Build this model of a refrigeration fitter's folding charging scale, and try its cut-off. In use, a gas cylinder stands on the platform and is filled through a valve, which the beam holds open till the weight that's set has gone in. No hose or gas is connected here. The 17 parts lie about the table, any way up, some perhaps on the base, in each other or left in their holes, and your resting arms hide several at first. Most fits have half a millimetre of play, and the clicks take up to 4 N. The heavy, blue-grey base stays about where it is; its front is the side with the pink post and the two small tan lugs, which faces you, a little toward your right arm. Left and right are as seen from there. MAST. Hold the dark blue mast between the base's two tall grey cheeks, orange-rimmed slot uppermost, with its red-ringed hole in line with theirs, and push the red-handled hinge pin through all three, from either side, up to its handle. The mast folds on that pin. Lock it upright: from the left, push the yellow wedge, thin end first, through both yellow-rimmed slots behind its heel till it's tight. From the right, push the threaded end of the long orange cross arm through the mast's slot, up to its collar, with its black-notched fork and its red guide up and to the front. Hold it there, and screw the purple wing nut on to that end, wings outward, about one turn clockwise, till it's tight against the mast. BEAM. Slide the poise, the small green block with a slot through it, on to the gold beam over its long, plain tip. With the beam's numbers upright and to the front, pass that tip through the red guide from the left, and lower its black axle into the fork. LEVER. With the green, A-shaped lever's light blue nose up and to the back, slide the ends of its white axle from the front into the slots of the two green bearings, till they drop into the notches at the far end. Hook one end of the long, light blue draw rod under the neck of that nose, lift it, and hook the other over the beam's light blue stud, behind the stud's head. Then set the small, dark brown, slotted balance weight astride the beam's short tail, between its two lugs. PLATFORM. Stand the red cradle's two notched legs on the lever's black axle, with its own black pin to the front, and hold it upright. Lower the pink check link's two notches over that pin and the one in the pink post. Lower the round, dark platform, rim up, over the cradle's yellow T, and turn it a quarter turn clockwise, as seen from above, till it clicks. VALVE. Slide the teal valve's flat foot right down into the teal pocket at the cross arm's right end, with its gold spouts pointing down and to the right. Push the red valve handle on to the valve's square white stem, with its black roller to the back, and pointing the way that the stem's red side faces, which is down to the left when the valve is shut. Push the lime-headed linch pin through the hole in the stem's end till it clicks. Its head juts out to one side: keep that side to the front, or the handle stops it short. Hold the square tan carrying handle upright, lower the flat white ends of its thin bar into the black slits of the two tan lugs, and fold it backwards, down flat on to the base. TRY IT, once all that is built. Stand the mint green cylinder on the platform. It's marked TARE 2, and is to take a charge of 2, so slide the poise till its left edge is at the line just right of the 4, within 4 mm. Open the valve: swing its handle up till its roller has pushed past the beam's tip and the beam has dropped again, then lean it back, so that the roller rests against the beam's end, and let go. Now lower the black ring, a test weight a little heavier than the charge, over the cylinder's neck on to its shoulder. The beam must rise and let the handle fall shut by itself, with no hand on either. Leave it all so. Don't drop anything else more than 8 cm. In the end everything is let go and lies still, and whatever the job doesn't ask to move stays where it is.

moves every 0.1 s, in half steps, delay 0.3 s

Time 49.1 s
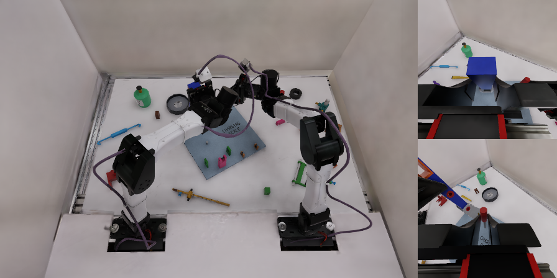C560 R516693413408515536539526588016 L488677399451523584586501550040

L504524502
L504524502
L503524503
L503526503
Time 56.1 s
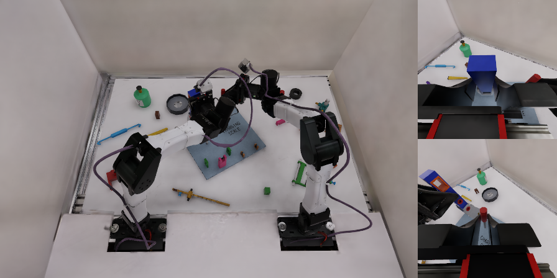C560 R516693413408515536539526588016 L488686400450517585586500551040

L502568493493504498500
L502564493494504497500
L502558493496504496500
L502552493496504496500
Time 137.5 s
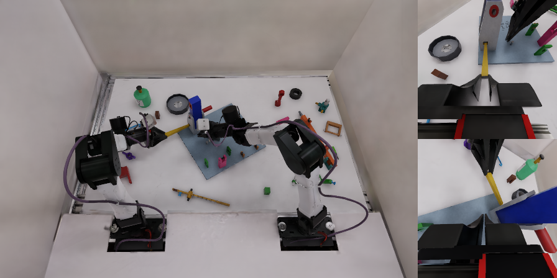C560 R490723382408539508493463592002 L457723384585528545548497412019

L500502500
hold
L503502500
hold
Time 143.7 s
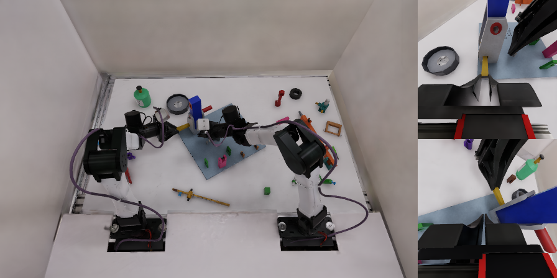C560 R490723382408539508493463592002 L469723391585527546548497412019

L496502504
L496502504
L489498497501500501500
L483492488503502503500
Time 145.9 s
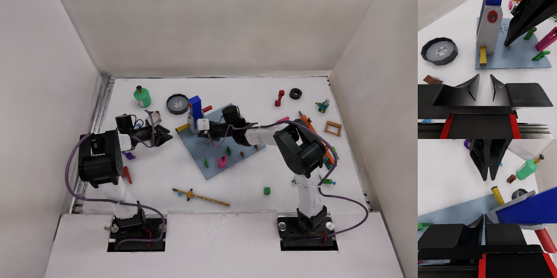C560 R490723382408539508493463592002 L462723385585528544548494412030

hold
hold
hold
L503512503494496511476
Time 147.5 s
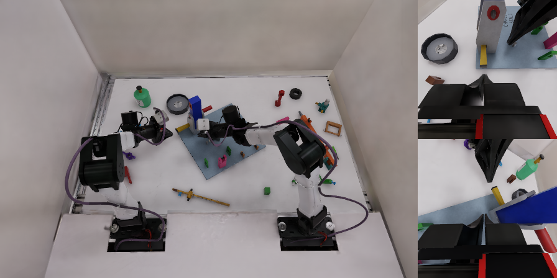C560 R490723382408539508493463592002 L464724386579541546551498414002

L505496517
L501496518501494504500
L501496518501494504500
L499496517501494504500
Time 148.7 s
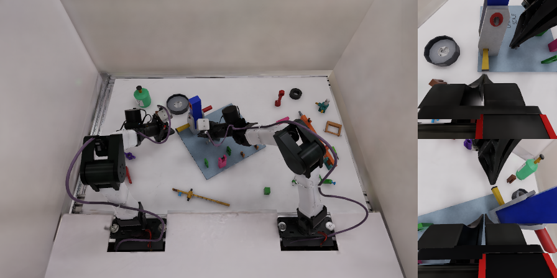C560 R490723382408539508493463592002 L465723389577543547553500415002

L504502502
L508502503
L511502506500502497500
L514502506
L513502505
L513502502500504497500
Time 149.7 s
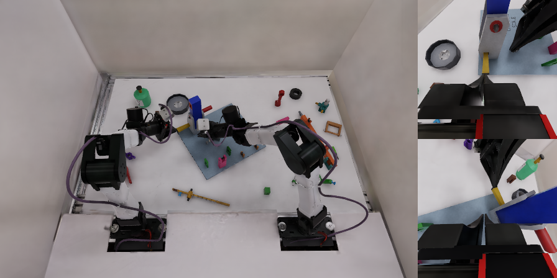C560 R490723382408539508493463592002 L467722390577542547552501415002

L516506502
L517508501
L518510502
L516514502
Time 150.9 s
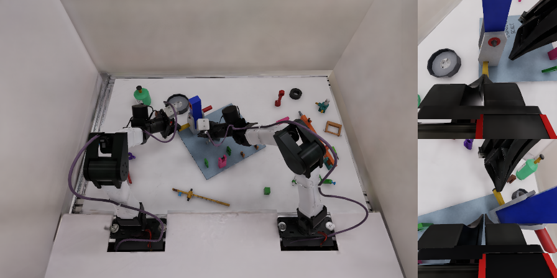C560 R490723382408539508493463592002 L472720393579540547550503413002

L499512496
L500514494
L499512493
L499512493
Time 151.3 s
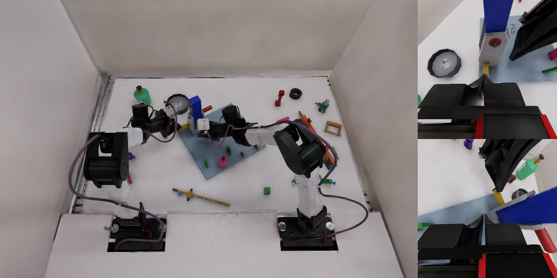C560 R490723382408539508493463592002 L472720393579540547550503413002

L499512493
L499512493
L499512493
L516488502507506496500
L531464509519514493500
L539456510523518492500
L542448510524520491500
L539440510526520489500
L536434512526520489500
L526436514524516491500
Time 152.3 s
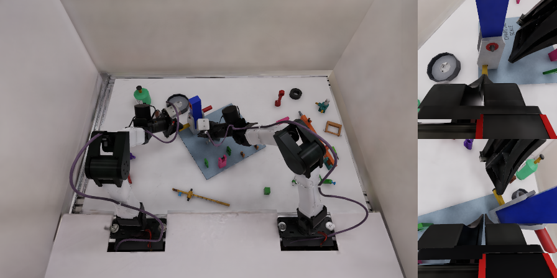C560 R490723382408539508493463592002 L476720393581538545547505412002

L521442513521514491500
L512450510520510492500
L511454509519510493500
L494476505509502497500
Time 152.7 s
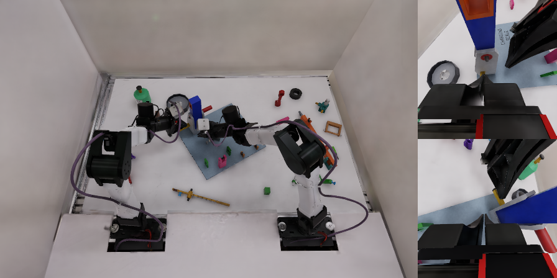C560 R490723382408539508493463592002 L479718394583535543543507410002

L479496501499494501500
L477498502496492501500
L469512496490490504500
L463520493489486505500
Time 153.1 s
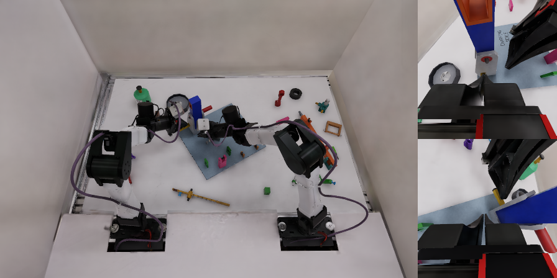C560 R490723382408539508493463592002 L479717394584534543543508410002

L461522493489486505500
L462520489489488505500
L467520482489492502500
L467520479489494502500
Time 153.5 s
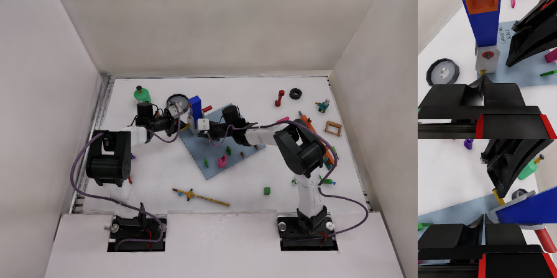C560 R490723382408539508493463592002 L477719394581537544546505411002

L474514481491494503500
L474518478491494503500
L472520477490494504500
L467522474490492504500
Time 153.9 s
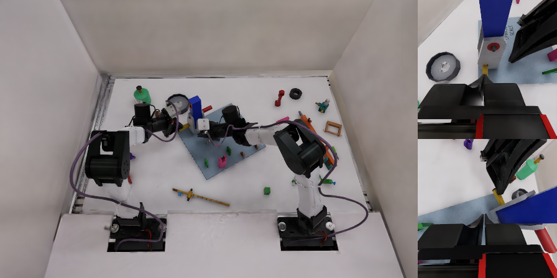C560 R490723382408539508493463592002 L474720394580539545548503412002

L464526473489492505500
L467526474489492505500
L471524475489492505500
L474524475489494505500
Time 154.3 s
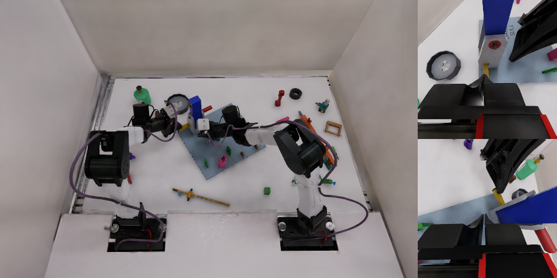C560 R490723382408539508493463592002 L473720393580538546549502413002

L477524475489494505500
L477524475489494505500
L477524475489494505500
L479524478489494505500
L486522483490494504500
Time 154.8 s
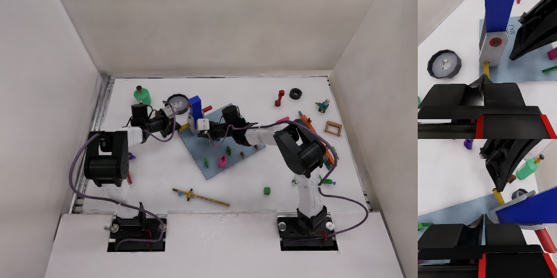C560 R490723382408539508493463592002 L472720393580538546549503413002

L495522486490496504500
L500520486490498501500
L500520486490500501500
L502520487490500501500
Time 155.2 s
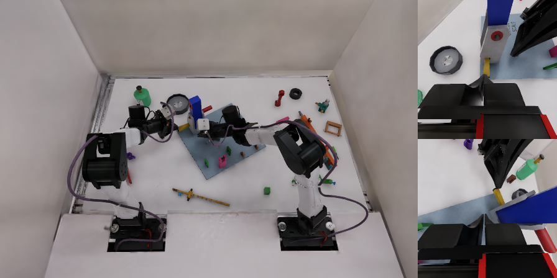C560 R490723382408539508493463592002 L469720392579539548551503414002

L502504487479494489500
L503488489467488476500
L498496486454482472500
L495506486446480469500
L497502494450480467500
L498492504456480468500
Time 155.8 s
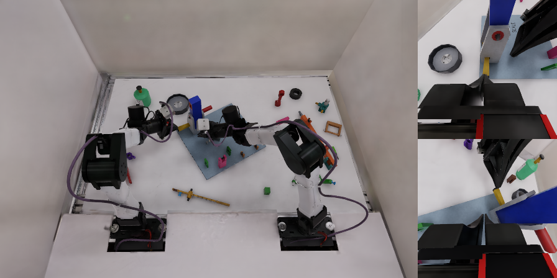C560 R490723382408539508493463592002 L468721391578541548553496416002

L498478516466480469500
L499468525475482471500
L503460533488488476500
L510460540501494483500
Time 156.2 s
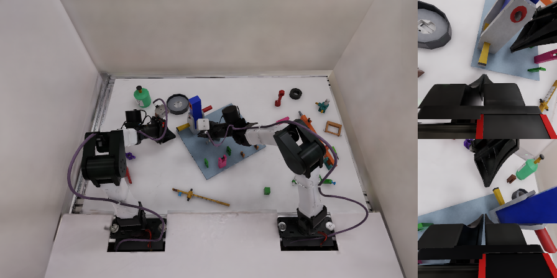C560 R490723382408539508493463592002 L465727386576547544562465430002

L517460544512500489500
L523462550516502493500
L521462549520504495500
L517460550521504496500
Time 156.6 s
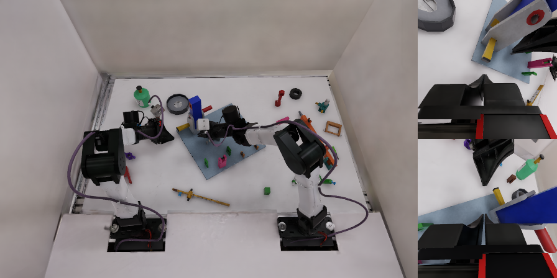C560 R490723382408539508493463592002 L464729385575549544565451443002

L518456549523506495500
L518454549523506495500
L517456547523506495500
L517456544523506495500
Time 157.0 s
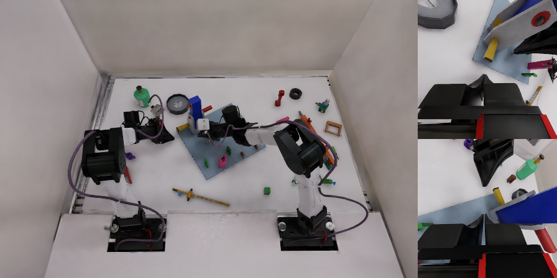C560 R490723382408539508493463592002 L464730385575550544566450444002

L517462539520506495500
L513470529517504495500
L508480517511504495500
L504488507507502496500
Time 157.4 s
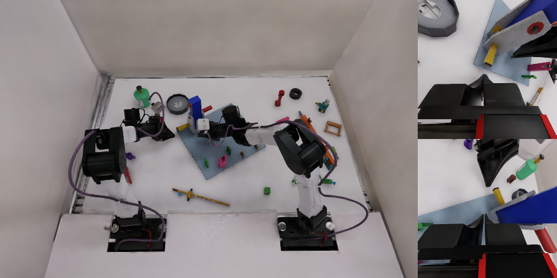C560 R490723382408539508493463592002 L465727388575548545566452442002

L501494501
hold
hold
L499502496
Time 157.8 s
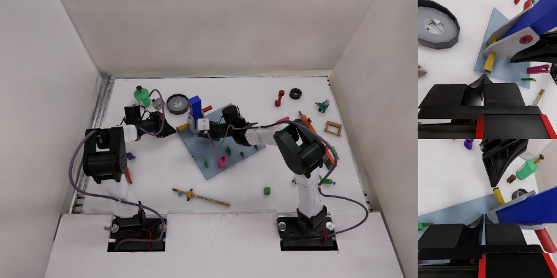C560 R490723382408539508493463592002 L466724391577544547564454439002

L499502496
L499504496
L499502496
L499504496
L499502496
L499502496
L499502496
L499502496
L499502496
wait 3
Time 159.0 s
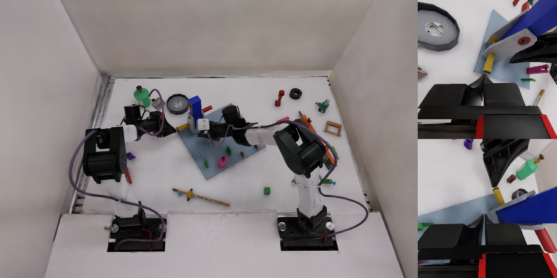C560 R490723382408539508493463592002 L466724391577543547564454438002

hold
L503500500
L507502502
L508502503
L511500506
L513500507
L512500510504500502500
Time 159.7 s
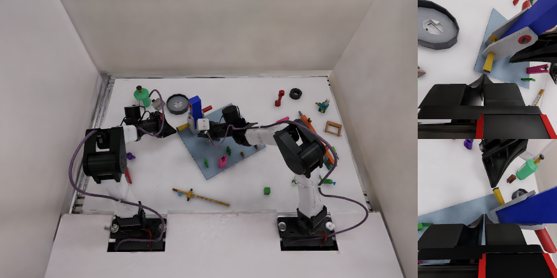C560 R490723382408539508493463592002 L466724391577543547564453439002

L511498512
L511498514
L511500514
L512500516
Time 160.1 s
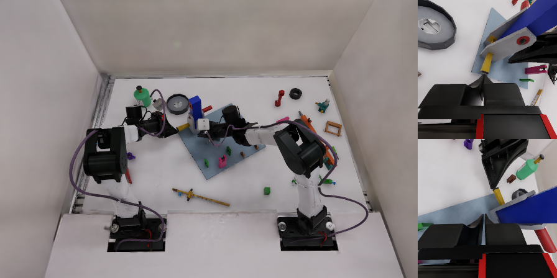C560 R490723382408539508493463592002 L468724391578543546563452439002

L512500516506502503500
L511498517507502502500
L509498519507500502500
L511498520
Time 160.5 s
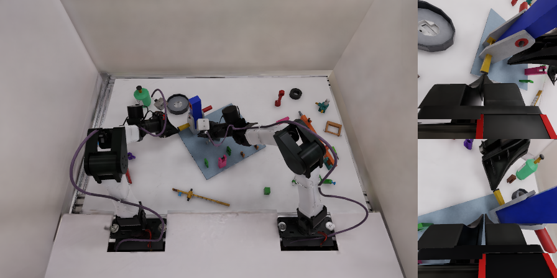C560 R490723382408539508493463592002 L469724391578543546563452438002

L511500520
L507500519
L505502517
L504502519
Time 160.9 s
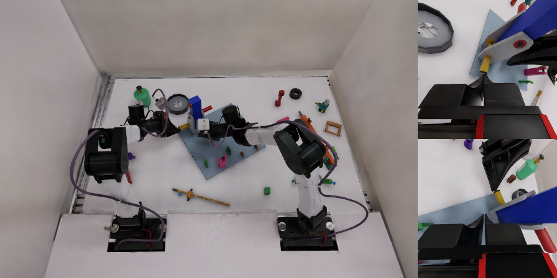C560 R490723382408539508493463592002 L470724391578542546562453438002

L504502519
L505502517
L504500516
L504494516507500502500
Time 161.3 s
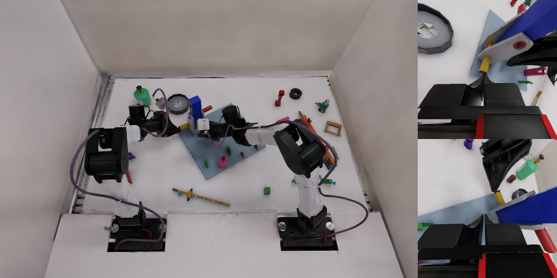C560 R490723382408539508493463592002 L470724391578543546563452438002

L504490516507502502500
L504490516507502502500
L504488513507502502500
L504488513507502502500
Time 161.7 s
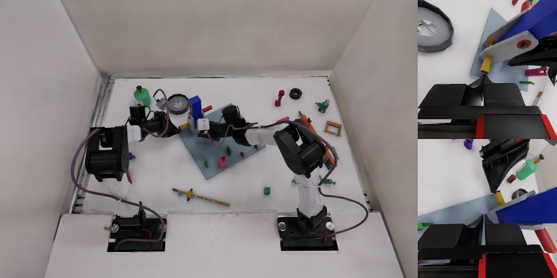C560 R490723382408539508493463592002 L470725391577543546563452439002

L504486513507502502500
L505486511507502499500
L515474513513508496500
L528462515517512492500
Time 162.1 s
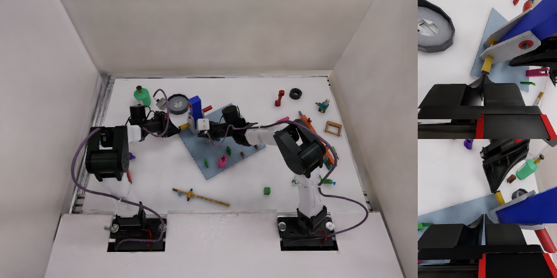C560 R490723382408539508493463592002 L470726392577544546564452439002

L535456517520516492500
L542448515521518491500
L541448517521518491500
L541450517521518491500
L522470512513510496500
L507486507507504499500
L500494506504502502500
L494490497
L486486488503506500500
L488486487503506500500
L481484482
L480484475499504496500
L477482470496504496500
L477482470496504496500
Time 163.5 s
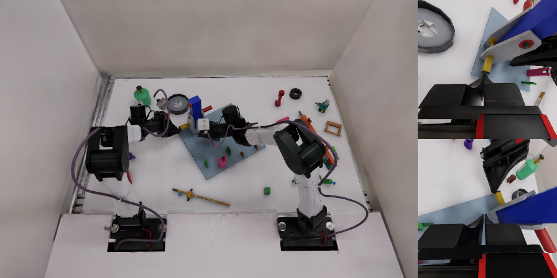C560 R490723382408539508493463592002 L470726392577544546564454438002

L478482468496504496500
L480480467496504496500
L477482467496502496500
L475480468496502496500
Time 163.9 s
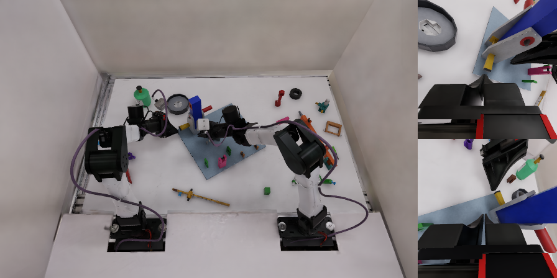C560 R490723382408539508493463592002 L468725392577544547564454438002

L481484468496502496500
L488488467495504494500
L494490467495504494500
L494490467495504494500
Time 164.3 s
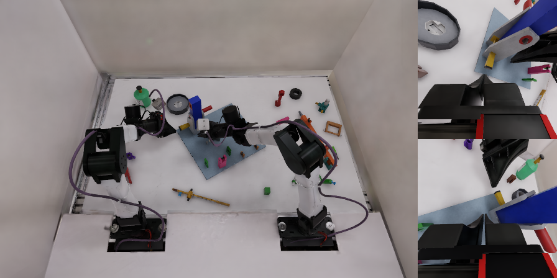C560 R490723382408539508493463592002 L465724391576544548565455438002

L494490467495504494500
L494490467495504494500
L495492472495504494500
L499500479494502497500
L502506484494502497500
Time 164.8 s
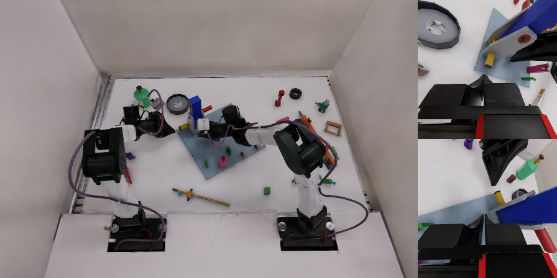C560 R490723382408539508493463592002 L465723390577544547564455438002

L502508490
L500504497
hold
L498500504
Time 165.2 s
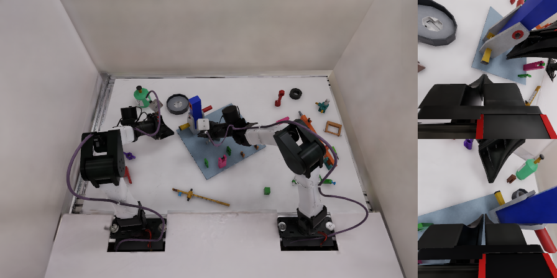C560 R490723382408539508493463592002 L464722387578543545562452438002

L498500504
L498500504
L498500504
L498500504
L498500504
L498500504
L498500504
L498500504
L498500504
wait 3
R530496499492508494540
R558494500482516487540
R582480500479522484528
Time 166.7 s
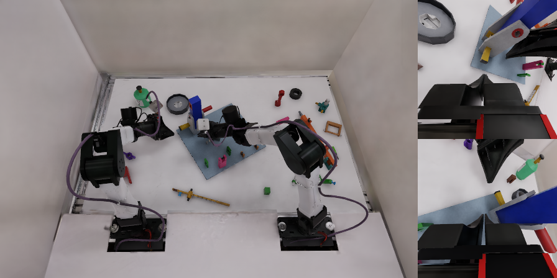C560 R490723382408539508493463592002 L464723387578543545562452438002

R596462506479526484500
R588460505481524485500
R588470497481524485500
R590484487476524484500
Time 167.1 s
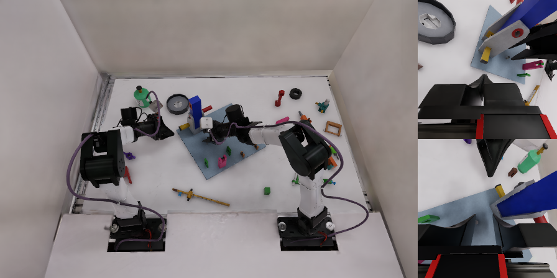C560 R497721382411543511496468594042 L464723387578543545562452438002

R598490485475526482500
R574496488479520487500
R575496484481522488500
R580502477481522488500
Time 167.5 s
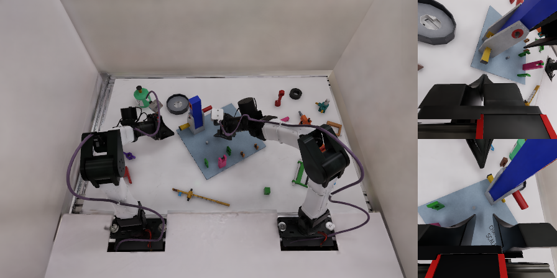C560 R511713383415549519506473596042 L464722387578543545562452438002

R594502472476526487500
R574496482482522490500
R573494478482522490500
R573504467479522489500
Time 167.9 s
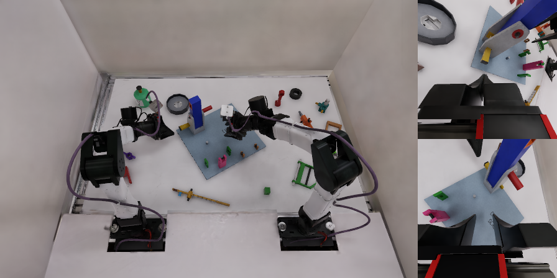C560 R520711382419554523513478597042 L464722387578543545562452438002

R590510459475526488500
R575508468479522489500
R570506464480522491500
R571510455478522491500
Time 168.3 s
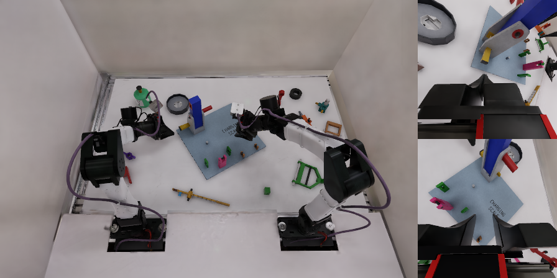C560 R531708379423558528521482596042 L464722387578543545562452438002

R585514445475526488500
R569512460479522489500
R568512455478522491500
R568518450475524491500
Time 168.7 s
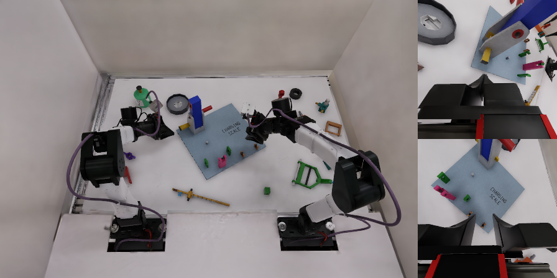C560 R543707374429563533532487594042 L464722387578543545562452438002

R584524440472528488500
R594516445474534486500
R595510452472536485500
R576514464475532488500
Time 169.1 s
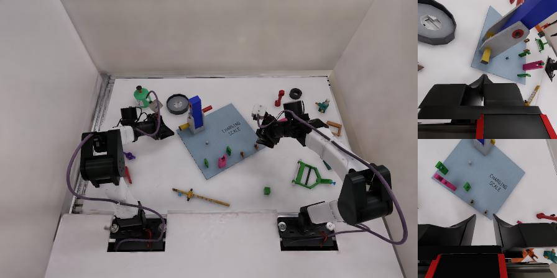C560 R554706369436568536541491591042 L464722387578543545562452438002

R577520480471534486500
R581518498469536485500
R568512505475530488500
R572508521476532487500
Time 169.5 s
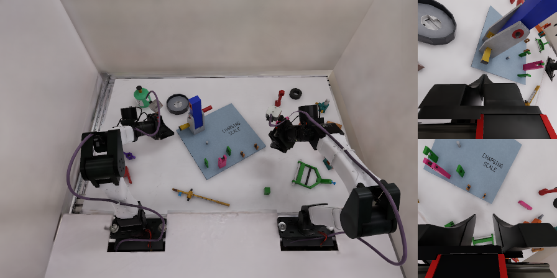C560 R566706364445574540555495584042 L464723387578543545562452438002

R573510522475532485500
R569508520476530487500
R577510523475532488500
R581512519474532486500
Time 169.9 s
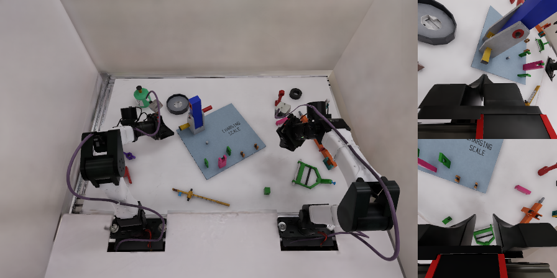C560 R575706366455579541565498576042 L464723387578543545562452438002

R576512519475530488500
R582514517475532488500
R583516512473532489500
R580514509473530489500
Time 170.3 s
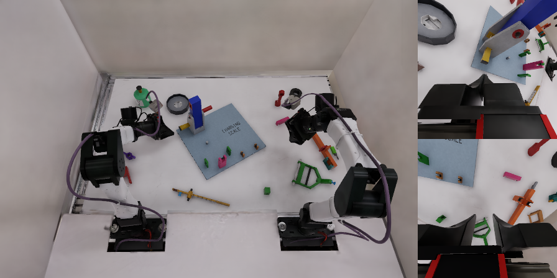C560 R586706371466585540575499566042 L464723387578543545562452438002

R586520510473532489500
R586526504473530489500
R583526501475530491500
R583532504475530491500
